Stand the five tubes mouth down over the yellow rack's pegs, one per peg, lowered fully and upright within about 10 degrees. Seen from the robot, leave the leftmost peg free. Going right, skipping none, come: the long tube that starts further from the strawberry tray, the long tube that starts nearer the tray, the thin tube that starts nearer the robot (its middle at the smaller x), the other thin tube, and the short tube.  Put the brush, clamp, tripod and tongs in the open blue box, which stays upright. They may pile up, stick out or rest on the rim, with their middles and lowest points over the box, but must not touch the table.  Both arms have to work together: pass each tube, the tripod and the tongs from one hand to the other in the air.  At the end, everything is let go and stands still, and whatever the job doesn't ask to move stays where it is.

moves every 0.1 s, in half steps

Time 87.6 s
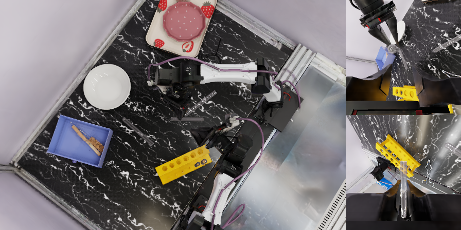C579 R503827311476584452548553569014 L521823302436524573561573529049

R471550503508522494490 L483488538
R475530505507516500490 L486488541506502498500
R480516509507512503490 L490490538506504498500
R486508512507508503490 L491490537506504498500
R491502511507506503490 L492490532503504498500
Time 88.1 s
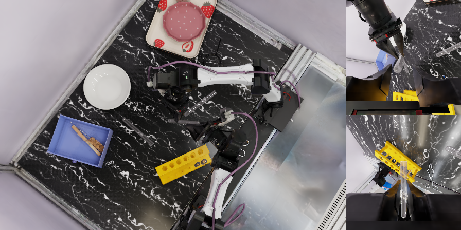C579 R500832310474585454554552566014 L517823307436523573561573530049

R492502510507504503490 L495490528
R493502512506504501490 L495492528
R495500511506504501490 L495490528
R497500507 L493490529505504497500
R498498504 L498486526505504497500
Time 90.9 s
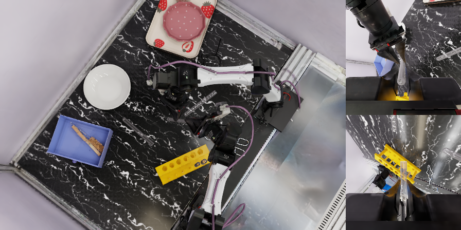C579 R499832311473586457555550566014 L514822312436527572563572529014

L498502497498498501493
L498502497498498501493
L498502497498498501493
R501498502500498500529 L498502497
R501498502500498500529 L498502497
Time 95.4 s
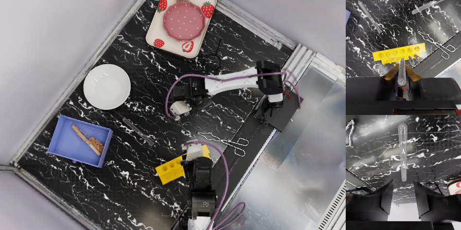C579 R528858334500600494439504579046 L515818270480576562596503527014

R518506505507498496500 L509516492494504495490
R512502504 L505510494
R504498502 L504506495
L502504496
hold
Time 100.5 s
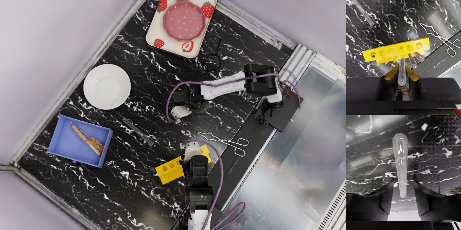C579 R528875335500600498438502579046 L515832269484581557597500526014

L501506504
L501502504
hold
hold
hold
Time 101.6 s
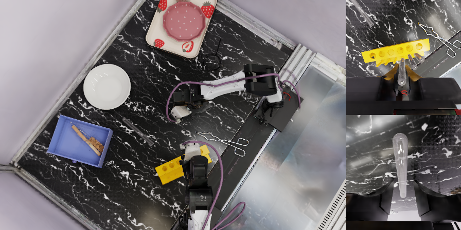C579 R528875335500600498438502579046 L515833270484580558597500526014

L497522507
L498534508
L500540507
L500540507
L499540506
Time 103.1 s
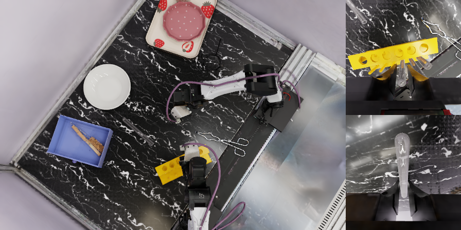C579 R528874335500600498438501579017 L515846270485579559597500525025

R500488500 L502490489
R500476500 L504480481
R499452498 L509456463
R497432499 L513434445
R491408497488502511490 L515410451510504500509
R488392493474504518490 L512398461526506502509
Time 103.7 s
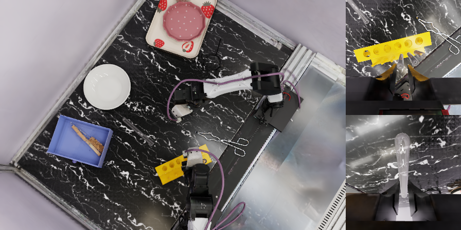C579 R529866335498600497439501579017 L518837265487576564598499522029

R492384488462504523490 L502400482534510501516
R492382481455500526490 L498400501536514500510
R491388470453492530490 L497396531539518497517
R490394456453484530490 L499396556540524495511
R487400449454476531490 L505396582548530492507
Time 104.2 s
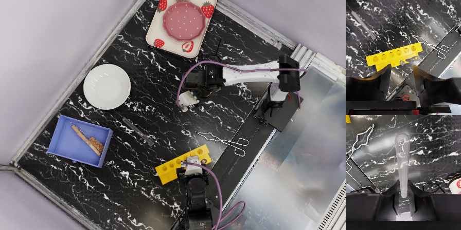C579 R530845334482596477439508579017 L516821266490559580598493517052

R482400445455472533490 L508392601553534488500
R481412443458470534490 L514406614553534486500
R480420441462470533490 L516418617552534484500
R478434447467472527490 L518430601547530487500
R473436443467468530490 L517450597545526484500
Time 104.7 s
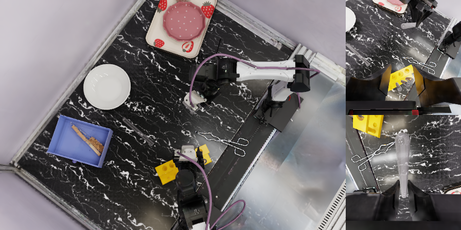C579 R530833327473587458428511569017 L515812282505541591599483502052

R469436436466466532490 L517466597541524479500
R468444432468464534490 L518476591538522477500
R466444431469464536490 L518476584535518476500
R462454434470464535490 L519472574529512483500
R462462441474468532490 L520468561524508489500
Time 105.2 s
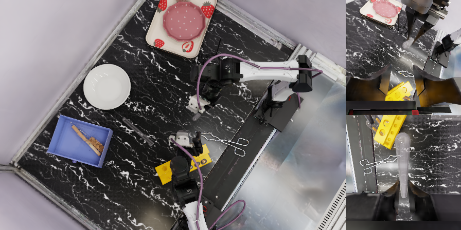C579 R528826318471576441416510554017 L516815299518526595595472490052

R467470455477474527490 L517460546520506494500
R470476467483482521490 L517470539514506495500
R475482474487486516490 L512476535509502496500
R478484479489490512490 L509476535508500497500
R479486480489490512490 L509476530508500497500
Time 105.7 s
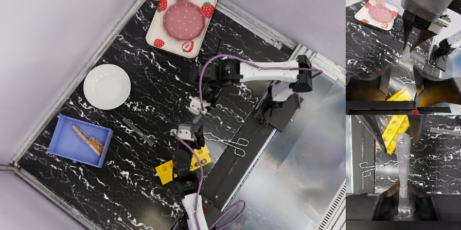C579 R527825316470571437413506548017 L519816304521523595594470487052

R480486482488490511490 L505470528509498499500
R482488484490492510490 L503464529512498499500
R487492487493494504490 L504464531512498499500
R488496493 L504464531511500498500
R493500497 L504460527511500498500
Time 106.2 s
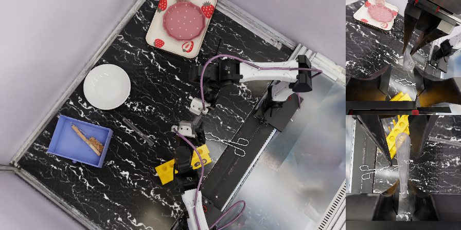C579 R525823313470567432411504545017 L519817307521523595595470487052

R496502501 L502458521512500499500
L501456516512500499500
L503458515512500499500
L502460513509500499500
L502460513509500499500
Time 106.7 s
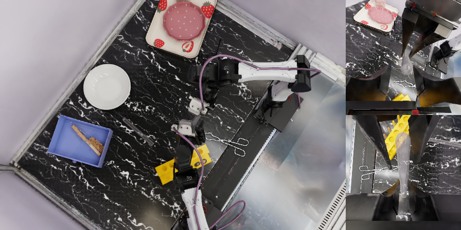C579 R524823313470567432410504544017 L519815309521521595594470486052

L502464511509500499500
L502480506
L502496503
hold
hold
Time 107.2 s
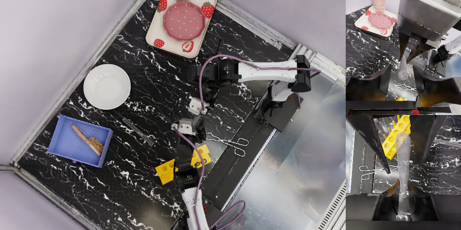C579 R524823313470567432410504544017 L519812310521518596594470485052

hold
hold
hold
hold
hold
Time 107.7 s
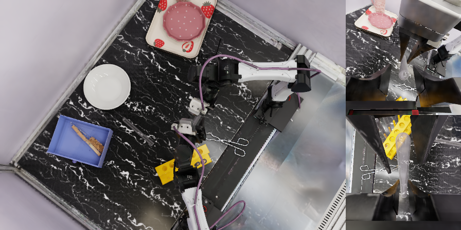C579 R525823313470567432410505544017 L519812310521518596594470485052

hold
L501494502496502498500
L502488503491504494500
L502488503491504494482
L503502498489504495482
L506518491488504496487
L505524489488502496500
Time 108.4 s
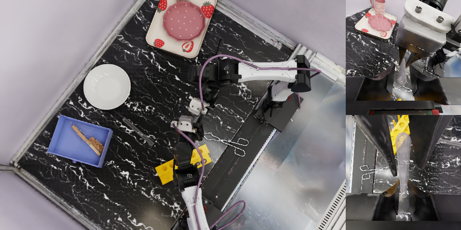C579 R525823313470567432410505544017 L519808311521518596594469485034

L503520491491502497500
L504516492492502496500
L503514493493502497474
L504510495496502498474
L502506496497502499481
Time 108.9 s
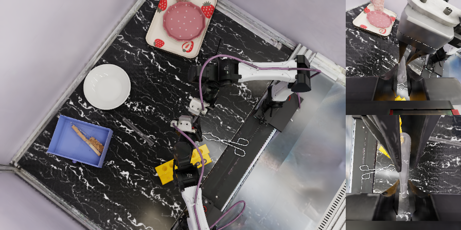C579 R525823313470567432410505544017 L520810311522521595594468486017

L502504496497502499491
L501504497497502499491
L503504498497502499491
R498498501499502503528 L503504498
R498498501499502503528 L503504498
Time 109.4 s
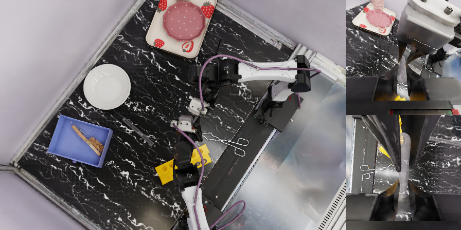C579 R525823313470567432410505544031 L520810310523522595593467485017

R499496503499502503525 L502504499
R501494504 L497494502
R506484515 L496490505506498501490
R511472527 L495490506507498503490
R520456540 L495490506507498503490
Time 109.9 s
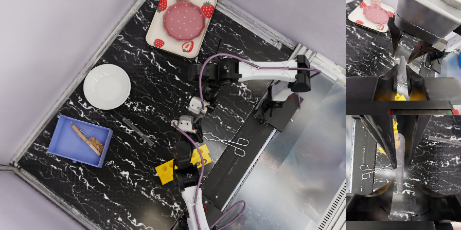C579 R525822315469567433411505545044 L521811310524524594593466485017

R528444549 L495490506507498503490
R528452556497510492500 L492490496507498514490
R528464559494522480500 L491492487510498525490
R515486562491534472500 L488494475509498535490
R504504567489540466500 L488496465509498542490
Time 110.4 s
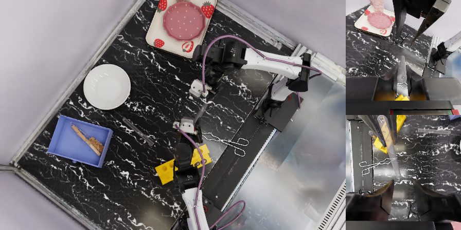C579 R525813327463568437416504554044 L520809310523521595595473483017

R489524570490546463500 L486506454504498545490
R479530572491550462500 L488524450497498546490
R467536566494552466500 L489540445489496544490
R459538564495554467500 L490546442486496543490
R447544553496556469500 L486546437483494543490
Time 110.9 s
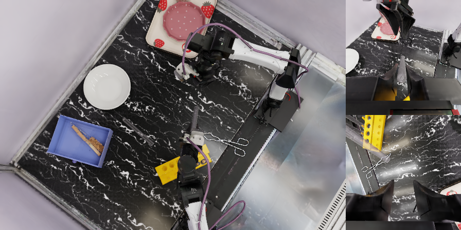C579 R519819340460574446440524576044 L518803301516518597599502483017

R433546550498558472500 L483546432481494544490
R447534536499544481500 L487548449481496532490
R441536523500544486500 L486550444474494530490
R434536513501546487500 L485550438469494529490
R441528509502538492500 L486546444471494525490
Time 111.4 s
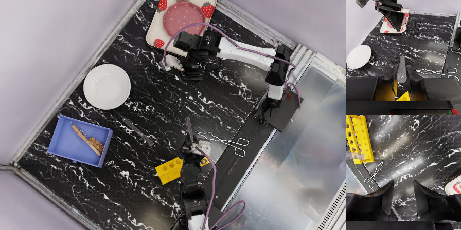C579 R509827345458580457466530589044 L516805292509527596597520485018

R431536494502540489500 L485524435470494523490
R428540486501544487500 L484510431470494520490
R435530486502540492500 L487512439470496516490
R432532474502542492500 L487518434466496511490
R433534468502546492500 L486528432460496505490
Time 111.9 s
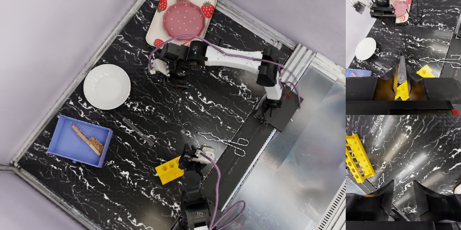C579 R499834341457584466488532594044 L515803282505537593595527484018

R435528472503544493500 L487526439462496504490
R433532461501546494500 L488528440461498500490
R433532458501548494500 L495534443458502495490
R437528461501546494500 L495536446459502494490
R436528452501546497500 L501534448462504490490
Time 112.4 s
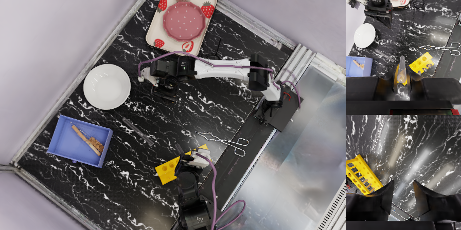C579 R489841332457587476511532594044 L511802275501552585596525484018

R437530446501548497500 L507534449462506487490
R440530447499548498500 L510532450464508486490
R438528441499548498500 L510530454465508485490
R440530439498548501500 L514534457467510484490
R438530438498548501500 L515534458469510483490
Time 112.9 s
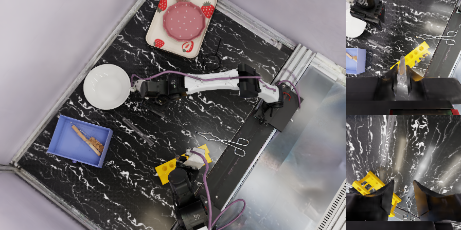C579 R480847320456588483531532590044 L509805270504564577597517481018

R456522460499538503500 L517528464475508485490
R457522462499536503500 L519526470478508486490
R463520467499536503500 L519524475481508486490
R458520466501534504500 L518522476482508488490
R464522464499530503500 L514520478482508488490
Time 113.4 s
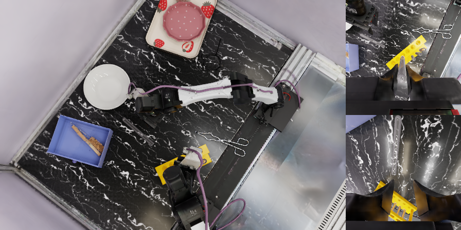C579 R474852310455589490547533582044 L509808268509571570597510478018

R474518476499522503500 L515518480486506490490
R478516486499520503500 L516516482488506489490
R481514493502520503500 L516514482489506491490
R479512495502518506500 L516514482488506489490
R479516490503514505500 L516512482489506491490
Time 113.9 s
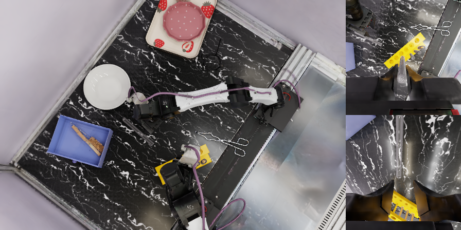C579 R472855306455589493555534576044 L509810268512574566597505477018

R480516489502512506500 L516512482489506491490
R480518492502512503500 L518512483489506491490
R480518492502514503500 L516512484489504491490
R482514495503512505500 L516510484490504490490
R487510499503510505500 L516510484492504491490
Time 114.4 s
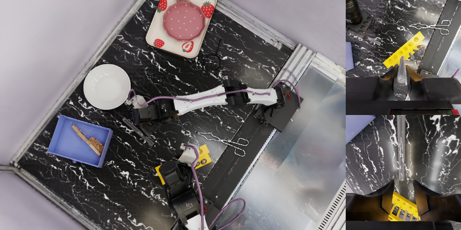C579 R470858303454589494559535573044 L509811268513576564597503476018

R488504501503506505500 L515508483492504491490
R489504505503506505500 L516508484493504493490
R492504506505504504500 L514506485493504493490
R492504506505504504500 L510506490495504496490
R495506506 L507504493
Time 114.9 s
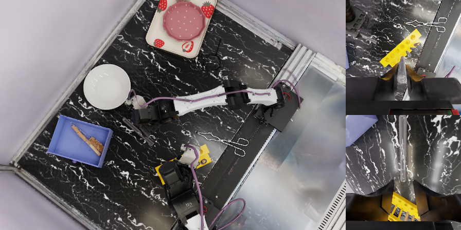C579 R469857303453588495559536572044 L510812266516577562597499475018

R498506504 L503502498
R499506503
R503508501
R504506499
R504506499
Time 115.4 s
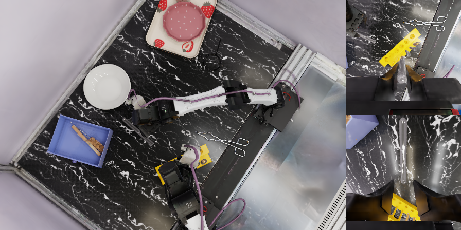C579 R468857303451587497559535572044 L511812265517578561597499474018

R504506499
R503504501
R503504501
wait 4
R490520492 L498508501
R481538486497502499500 L498514501
R476544482 L499518503
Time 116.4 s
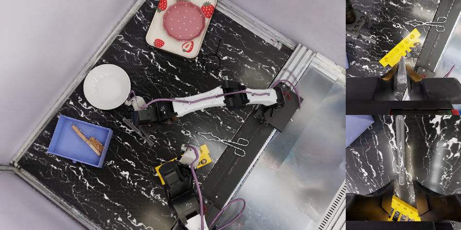C579 R468863303454589498561533572044 L511812265517577561597499474018

R473540482 L499528503497500499490
R472518483497502507500 L499534503
R470494484496502512500 L499532503
R468486485497502514500 L499530503
R471486489497500514500 L501524502
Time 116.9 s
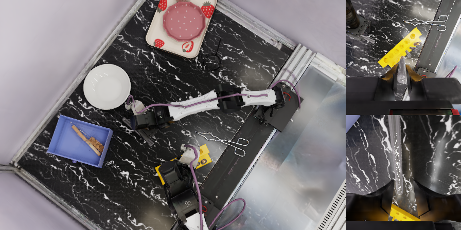C579 R467871301456590497561533572044 L511815266517578560597498474018

R477494491500500510500 L501524502
R481502493498500508494 L501520502
R485508496499502506494 L500516500
R488506496501502504495 L500514500
R491506497499502503487 L500514500
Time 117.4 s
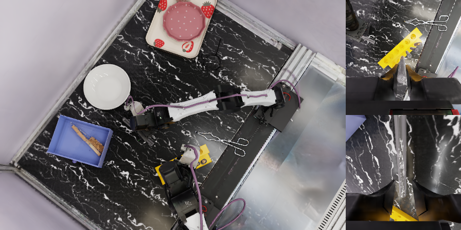C579 R465871300453588497560535572039 L511816266517577561597499474018

R493506497501500502487 L500514500
R493502497499500503490 L502514499
R492498498 L502512499
R492498498 L502506499
R494498499 L497502499
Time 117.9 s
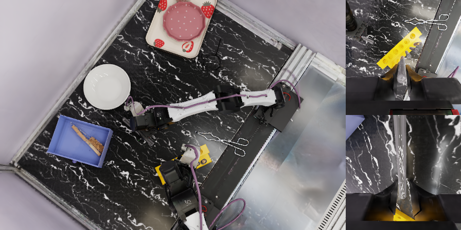C579 R465872300453588497561535571026 L511818266518578560596499473018

R494498499
R494498499
R496498498
R497498499
hold
L499504496
L499508491
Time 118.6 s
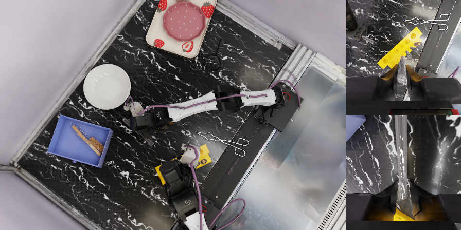C579 R464872300452588497560536571026 L511818266517578560596499474018

L500506493
L499502496
hold
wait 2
L497506499
L497514499
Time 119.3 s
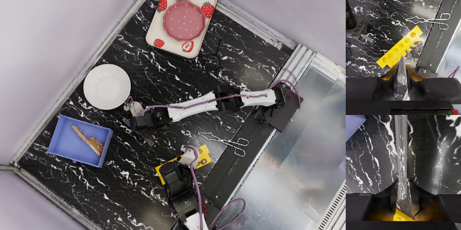C579 R464872300452588497560536571026 L511819265517578560597498475018

L500512500
L501512502
L501510504
L501512504
L501512504
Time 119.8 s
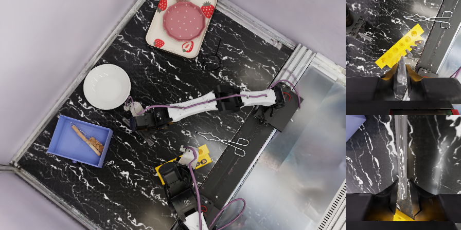C579 R464872300452588497560536571026 L510822264517579559597498475018

L499514503
L499510503
L499506503
L502500503
L502500503
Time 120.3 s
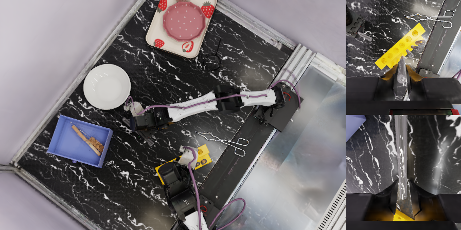C579 R464872300452588497560536571026 L510824264516579560597498475018

L502498503
L502498503
L502498503
L504498502
L504498502
hold
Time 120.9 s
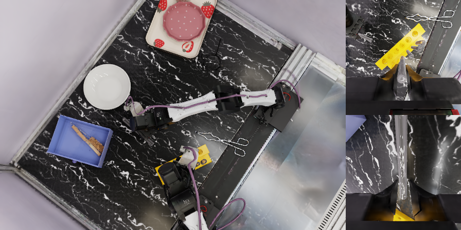C579 R464872300452588497560536571026 L510824265517578560597499474018

hold
hold
hold
hold
L499512503
L499522506
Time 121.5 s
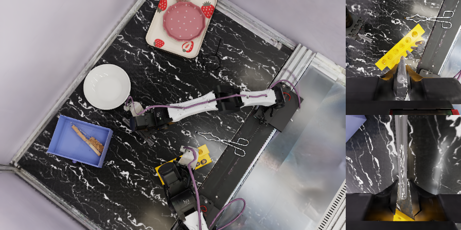C579 R464872300452588497560536571026 L510825265517578560597499474018

L497534507
L497540507
L497540507
L497538507
L496534505
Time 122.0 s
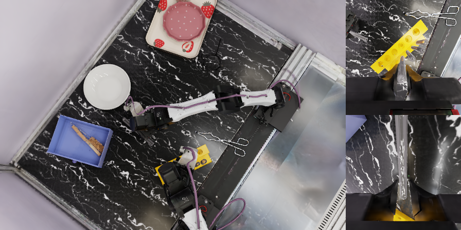C579 R464872300452588497560536571026 L510833265518579559597497474018

L498532504
L497524502
L498516501
R500500500500500500482 L497506502501500502514
R500500500500500500482 L498506501500500500510
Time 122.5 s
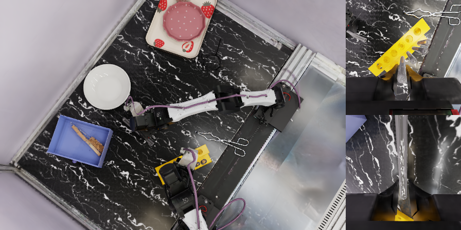C579 R464872300452588497560536571021 L511837265518578560596499474018

R500500500500500500488 L498506501498500501509
R500500500500500500492 L499506498
R500500500500500500492 L499506498
R500500500500500500492 L497504499
R501488502 L496494491
R502476503 L494482480
R502454503 L490458463
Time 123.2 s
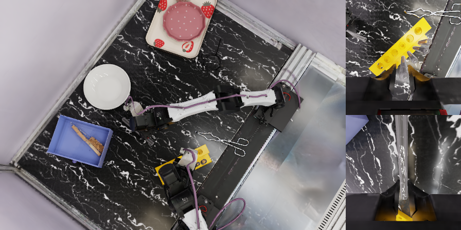C579 R464871300452587497560536571017 L510837265517578560596499473028

R506434505 L490434446
R520410511510500508490 L479410451510502486508
R534398518518500516490 L476408458517504472508
R557396527527498523490 L472424483520506458514
R560374527528494534490 L478438510520514450509
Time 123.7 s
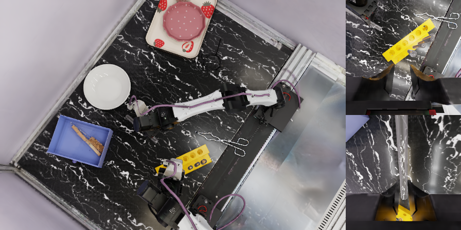C579 R470863301451587504560531574017 L498823257517572567598493482040

R535372522523492538490 L494452523519518456507
R530382526523490540490 L494446541522516461510
R531404532523490538490 L490440550523510463509
R545436535524490528490 L488436554521506464506
R549434530524486528490 L484444566516502460500
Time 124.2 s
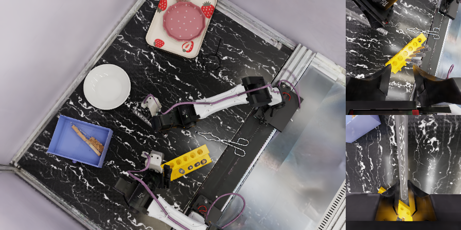C579 R480849305438577511551530581017 L491818267537560571593473474051

R541424525523484530490 L488450571512502458500
R547424526523482530490 L490446577511500456500
R548424525521480531490 L496446587509500456500
R548428525520480530490 L503450590503498454500
R548434525521478527490 L505450593501498456500
